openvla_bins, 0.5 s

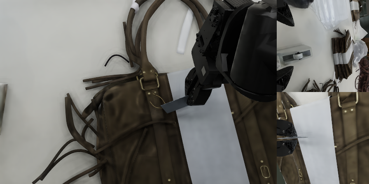R 110 16 785, -19 52 83, 16 85 -50, 5. L -486 134 682, 31 -70 64, 94 33 -10, 92. Camera 906, -8 -11 -99

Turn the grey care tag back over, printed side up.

118 137 114 174 109 155 8 128 128 128 128 128 128 255
